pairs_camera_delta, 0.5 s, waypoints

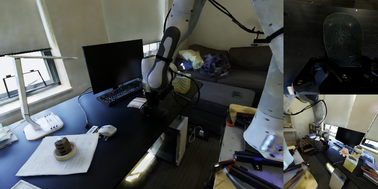R 65 121 854, 8 89 44, -53 42 -74, 69. Camera 499, -5 -90 -44

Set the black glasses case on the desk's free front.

position x=-7 y=+3 z=+2 rotation rx=-0.7 ry=-1.1 rz=+1.0 grip=-41
